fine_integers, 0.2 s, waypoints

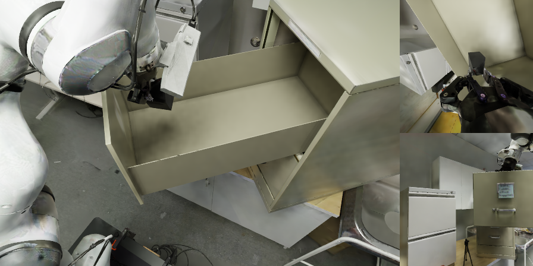R 434 -14 679, 31 28 -91, -90 -22 -37, 34. Camera 110 -346 1106, 51 30 -81, 50 -87 -1
43428,-1383,67873,-21680,16407,-1174,3437

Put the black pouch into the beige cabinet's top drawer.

41592,-2037,64852,-22740,16847,446,0
